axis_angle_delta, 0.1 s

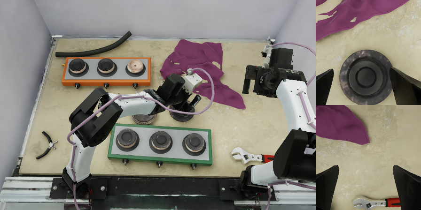R 337 -355 163, 54 -8 -84, -15 -99 0, 87. L 353 -92 68, 51 -62 -60, -77 -63 0, 87. Camera -175 32 962, 49 -1 -87, 1 -100 1

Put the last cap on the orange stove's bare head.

right position: 0.0 0.0 0.0; gripper: 8.8
left position: -0.3 -0.1 -1.3; rotation: 0.62 0.50 0.61 0.7; gripper: 8.8
